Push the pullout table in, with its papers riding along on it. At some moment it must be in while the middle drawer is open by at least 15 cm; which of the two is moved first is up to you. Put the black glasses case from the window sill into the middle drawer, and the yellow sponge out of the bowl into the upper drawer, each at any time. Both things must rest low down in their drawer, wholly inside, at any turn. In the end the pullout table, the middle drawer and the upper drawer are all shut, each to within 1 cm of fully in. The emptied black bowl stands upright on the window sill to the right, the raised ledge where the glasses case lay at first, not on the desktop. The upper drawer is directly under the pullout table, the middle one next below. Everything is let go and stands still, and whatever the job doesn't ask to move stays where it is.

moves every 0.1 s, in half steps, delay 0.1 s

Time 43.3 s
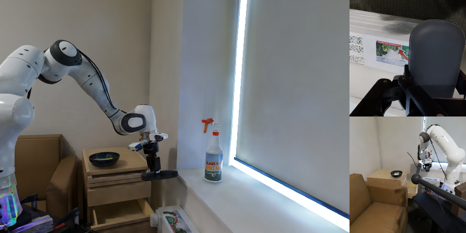C506 R479609528519597485462522590061e382476495

R401640604510496503490e531566524
R385628604515498506490e531562518
R367616610522500511490e534558514
R331616627528502516490e536558511
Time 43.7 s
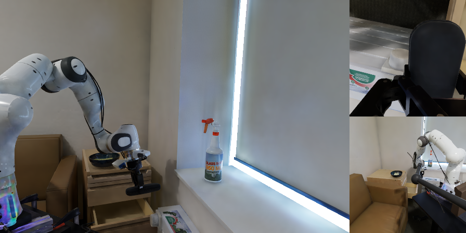C506 R457634547520597491458517589061e384487500

R315606625529504520490e532558510
R329586609527506521490e527554509
R366562586523506519490e525546507
R416538555516506514490e524532501
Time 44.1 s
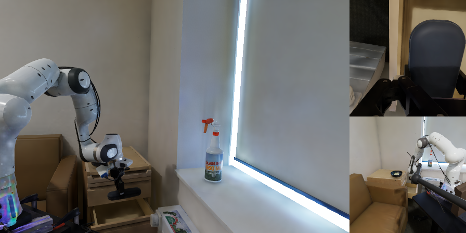C506 R428648566512599505457501590061e386494502

R465520529509506509490e524518497
R495510509505504505490
R508506499
R508504497
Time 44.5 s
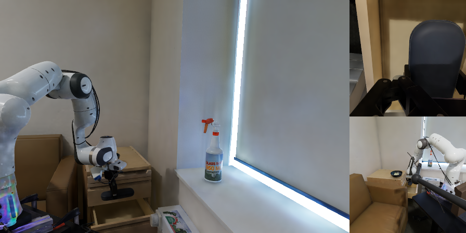C506 R420651572508599511458494591061e387497503

R503506496
R499506496
R499506496
R499506496
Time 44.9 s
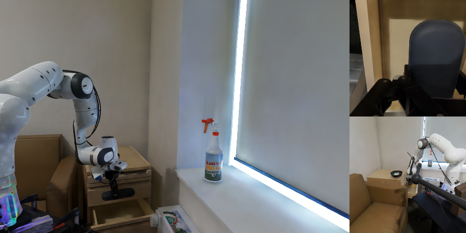C506 R421652572508599511459493591061e389497502

R500504498
hold
hold
hold
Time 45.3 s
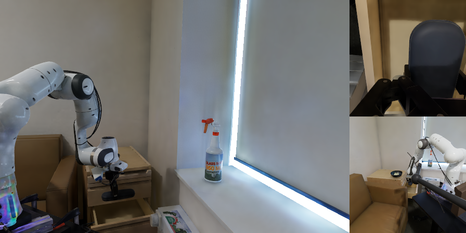C506 R421652571507599511460493591061e390498502

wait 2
R500526498
R500554498
R500578498
R502594502
R503600506
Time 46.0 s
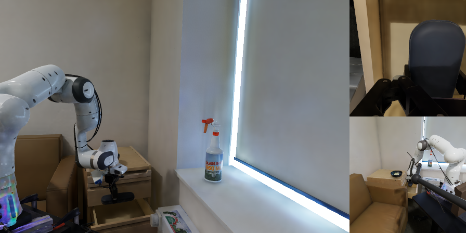C506 R420658570506599510459494591061e390503503

R505600509
R506600513
R506598515
R506598517
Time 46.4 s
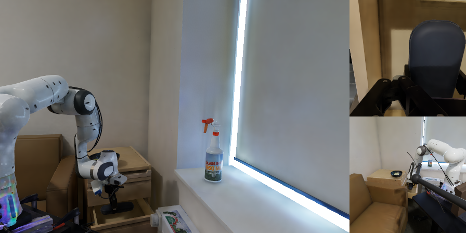C506 R420673569506599508459495591061e391516504

R506598517
R506598517
R506600515
R506588515
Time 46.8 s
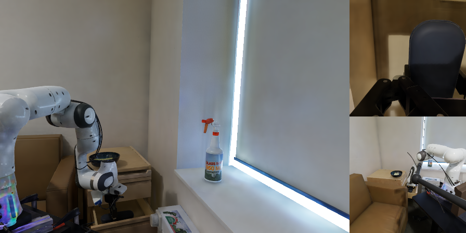C506 R420686569506599509459494591061e390530503

R506578515
R506564513
R506556513
R504538514
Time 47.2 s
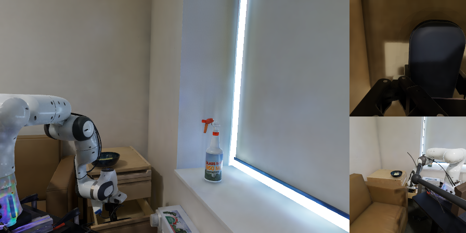C506 R420697570507599510459494591061e390542501

R504522512
R501510510500502500520
R501504508500502500520
R501502504498502500520
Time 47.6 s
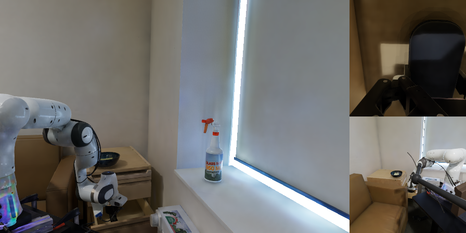C506 R421700571507599511459493591064e389547499

R498504500498502500513
R498504498
R498504498
hold
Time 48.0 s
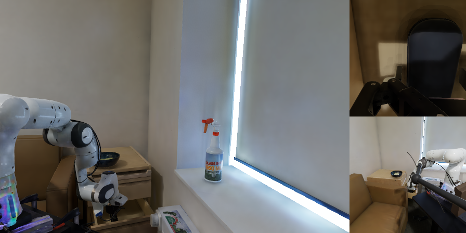C506 R421701571507599510460493591081e389548499

hold
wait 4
R500464500
R500428500
R500384498500500500460
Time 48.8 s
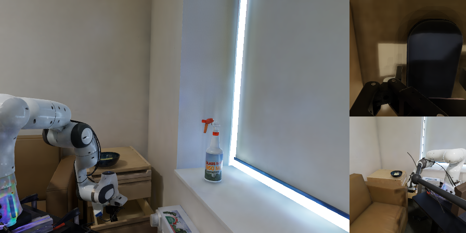C506 R421700572507599510460493591081e389546499

R499348492498500500460
R495326480498500500460
R492360471496498501460
R487358459496498501460
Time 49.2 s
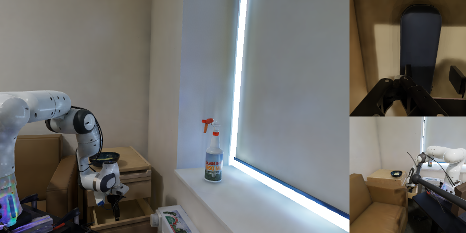C506 R423684576507599512460492591053e391532503

R491358445496498501460
R496346436496498501462
R501342431496498501471
R503344429498496500481
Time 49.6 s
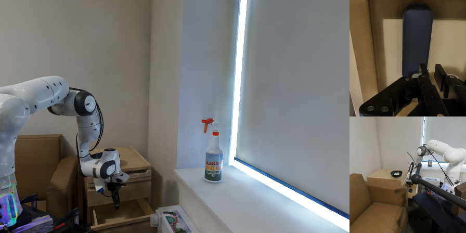C506 R423667574507599511461493592013e391513504

R498384438498496502491
R493424446
R490458457500494502500
R489478465500494502500
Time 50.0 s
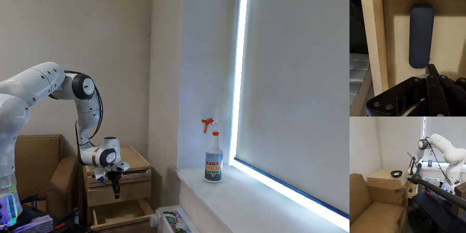C506 R425652569508599510462494592000e391497502

R491484475500494502500
R491486481
R494488487
R495492493
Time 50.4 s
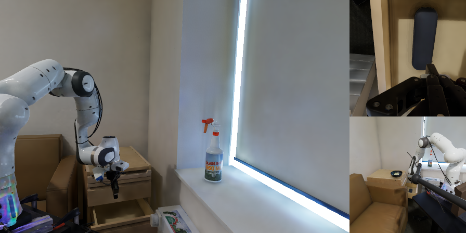C506 R424650566507599510460494591000e391494501

R497498496
hold
R500504502
R503504504
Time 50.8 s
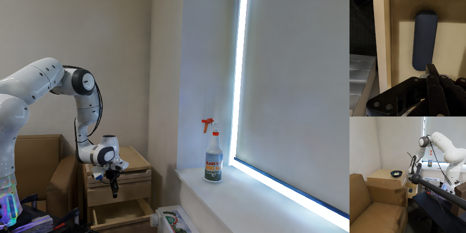C506 R423649565506599510459494591000e392493500

R503504504
R503504504
R503504504
R503504504
R503504504
R503504504
R504506501e500506502
R507510493e502508502
R512518480496500503500e506510501
R518526465493500505500e510514501
R521536447487500508500e512518500
R521544431483502512500e514520500
R520548421482502516500e516524500
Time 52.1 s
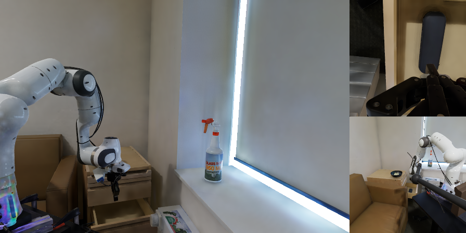C506 R426652560504600507460496591000e394494500

R517552413482500518500e518526500
R510554408483500522500e522530499
R504556405483500526500e524532499
R495558404486500532500e526536497
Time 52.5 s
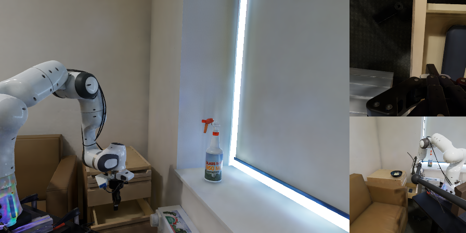C506 R428659546495600498460500592000e397497499

R488556407491500536500e528538496
R479556414497500539500e529542494
R469552421503500540500e529542494
R463550432509502541500e531544492
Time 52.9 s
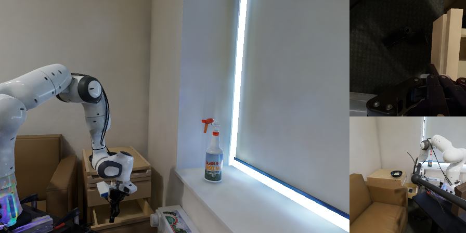C506 R426667530478597492461498592000e402501498

R458546445516504542500e531546490
R456542459524504541500e531546488
R458538475531506538500e533546488
R462534491539508533500e532546486
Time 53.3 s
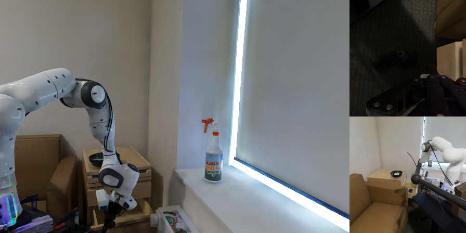C506 R419673519458591499464484592000e407506496

R468528504544510529500e530546484
R478524517547512522500e530546484
R490522528550514516500e528544482
R501518536554516509500e528544482
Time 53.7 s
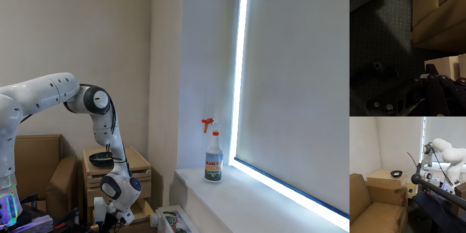C506 R413676518445581520472460588000e411512493

R513516541555516503500e526544480
R526514543554518497500e524542481
R536512542551518491500e524542481
R544512541549518486500e520538481
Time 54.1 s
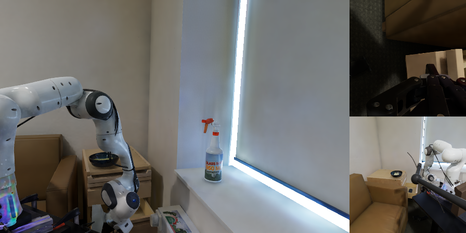C506 R413677523446571544480438576000e416516490

R549510538544518482500e518536484
R553508535540518481500e514534484
R552508529536516479500e512532486
R551508523530516480500e511528489
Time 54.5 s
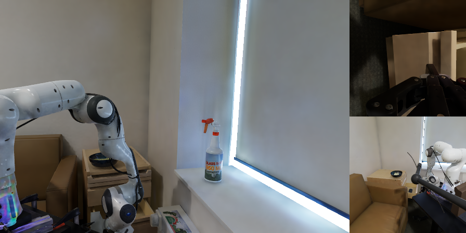C506 R418678528455563563481424563000e419520487

R547508518526514480500e507526491
R540506515520510483500e505522493
R532506510515508488500e501518496
R523506507509506491500e500514498
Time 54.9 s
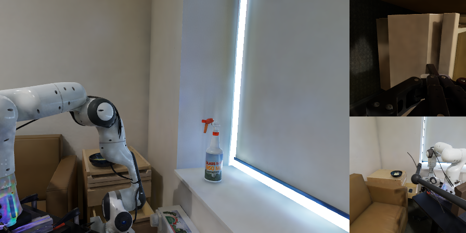C506 R423678531464559572479419555000e420523486

R519506506505504493500
R515506504503504496500
R513506504503504496500
R512506502503504496500
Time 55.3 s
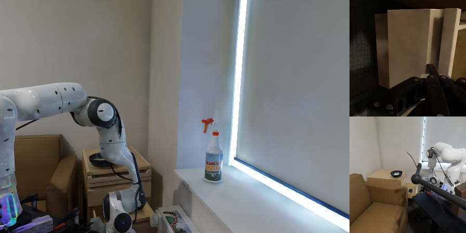C506 R424678531465558574478419554000e421523485

R510506501
R506506499
R502504500
hold
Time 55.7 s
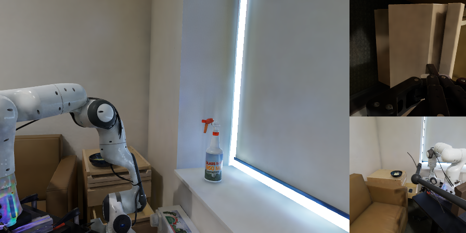C506 R426678531468557575478418553000e421524485

hold
hold
hold
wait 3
R492500515
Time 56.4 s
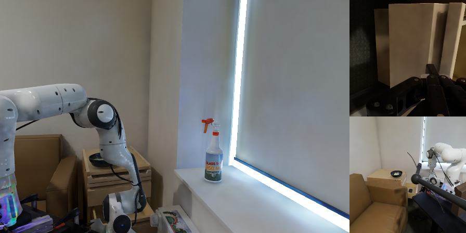C506 R426679532467557575477418553000e420524486

R486500532
R483500541
R480500545
R481502543
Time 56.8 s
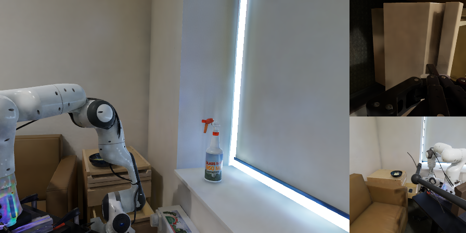C506 R424678535467557576476418552000e419524487

R485504538
R484504545
R479504555
R470502577
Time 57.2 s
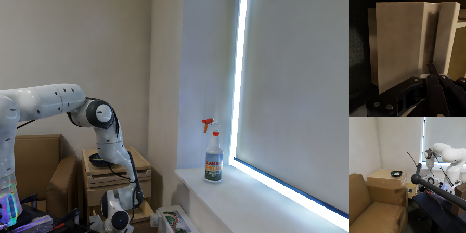C506 R422678540467557575476418552000e416524489

R462502592
R459502602
R457502604
R457502604
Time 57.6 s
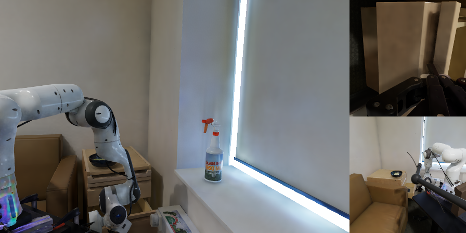C506 R417678550468558575475418552000e413525492

R457502602
R459502600
R459502600
R459502600
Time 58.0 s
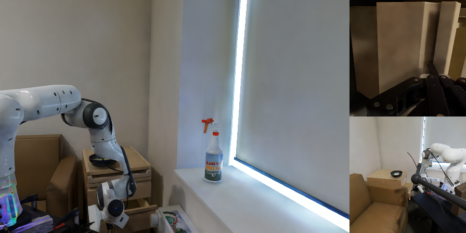C506 R412678563467558575475418552000e407526496

R459502600
R460502598
R464504592
R470504577
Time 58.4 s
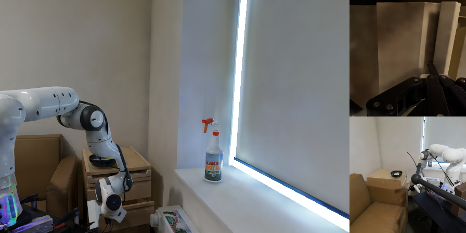C506 R406678575467558575475418552000e402529498

R476504564
R481504555
R487504542
R491504536
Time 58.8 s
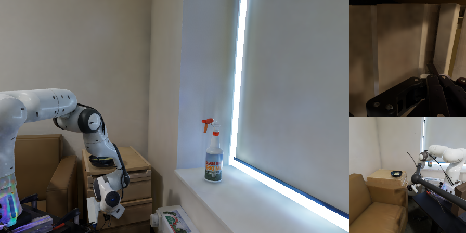C506 R402678583467557575475418552000e399532500

R492504533
R492504533
R492502533
R492502531
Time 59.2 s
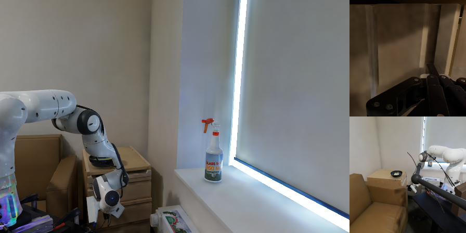C506 R401678586467557575475418552000e397533500

R492502531
R492502533
R494502531
R495502525
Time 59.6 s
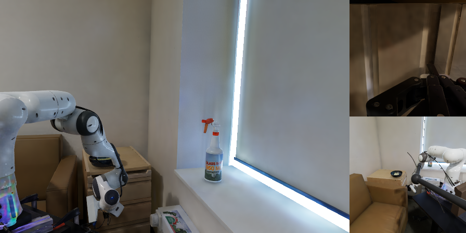C506 R400678588467557575476418552000e396534500

R499500520
R500500516
R500500514
R500500514
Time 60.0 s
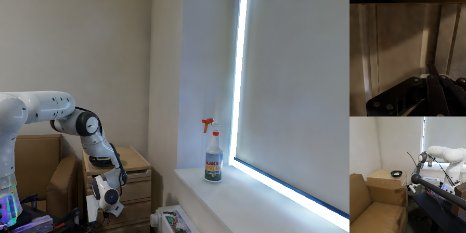C506 R400679590467557575476418552000e395535501

R500500514
R500498514
R500494512
R500492512
